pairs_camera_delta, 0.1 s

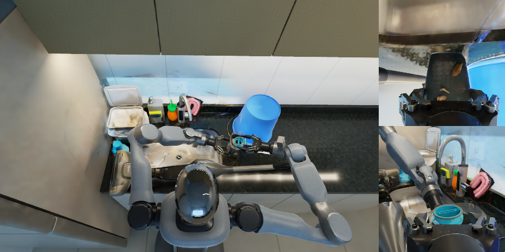R 290 91 1157, -84 -15 53, 45 -74 50, 79. L 272 137 1277, 95 25 17, 13 -84 52, 87. Camera 1204, 2 -56 -83

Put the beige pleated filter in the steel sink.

R: position x=-4 y=-1 z=+2 rotation rx=+0.1 ry=+0.0 rz=-0.1 grip=-35 | L: position x=+0 y=+0 z=+0 grip=-25
